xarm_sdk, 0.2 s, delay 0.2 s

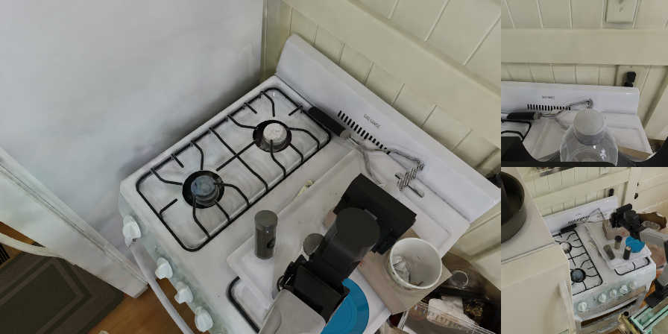R 482 -35 197, 96 -13 -24, -13 -99 0, 52. Camera 148 9 815, 38 27 -88, 58 -82 1
arm.set_servo_cartesian([482.1, -34.8, 197.3, -179.5, -76.3, -8.1])
arm.set_gripper_position(603)

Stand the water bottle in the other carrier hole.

arm.set_servo_cartesian([481.5, -34.4, 172.9, -179.5, -75.6, -8.1])
arm.set_gripper_position(126)
